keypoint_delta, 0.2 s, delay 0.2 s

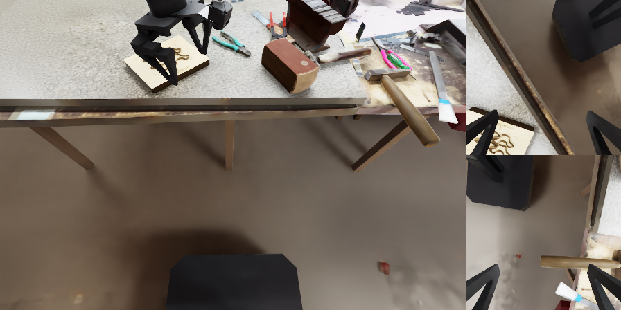R 448 230 290, -30 95 -5, -17 0 99, 99. L -80 253 348, 16 98 -7, -45 0 -89, 99. Base. Camera 431, 2 86 50, 100 -2 0

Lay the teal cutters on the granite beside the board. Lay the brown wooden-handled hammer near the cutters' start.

R500500500500500500500500500 L500500500 B520504500
